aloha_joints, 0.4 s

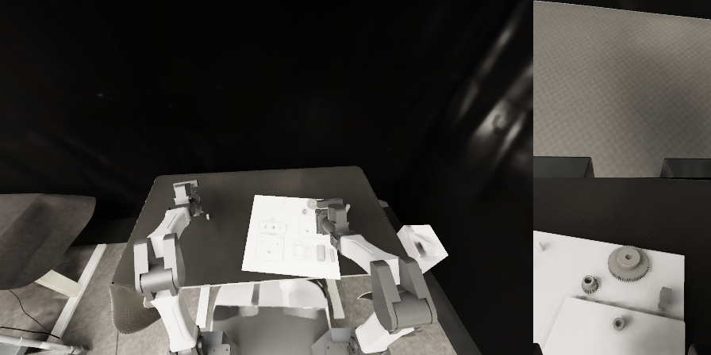R joints 6 95 51 8 0 0, 428 -211 59, 80 7 -60, 9 -100 1, 34. L joints 10 114 83 -11 -1 0, 511 342 71, 72 14 -68, 19 -98 -1, 11. Camera -58 20 865, 70 0 -72, -2 -100 -2
[0.171, 1.995, 1.444, -0.188, -0.019, -0.007, 0.14, 0.096, 1.663, 0.887, 0.135, 0.008, -0.003, 0.45]

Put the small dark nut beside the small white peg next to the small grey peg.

[0.204, 2.057, 1.387, -0.069, -0.007, 0.003, 0.00, 0.100, 1.653, 0.887, 0.146, 0.008, -0.003, 0.46]
